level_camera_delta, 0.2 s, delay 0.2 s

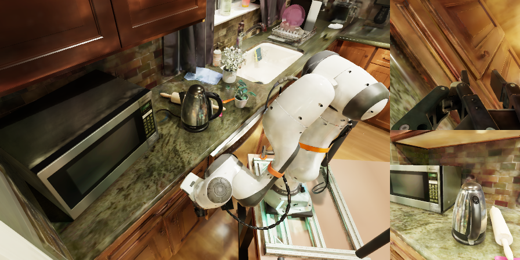R -3 840 469, -20 89 42, 14 45 -88, 34. Camera 843, 0 69 72, 100 0 0

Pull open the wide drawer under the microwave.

R456545476527472509501
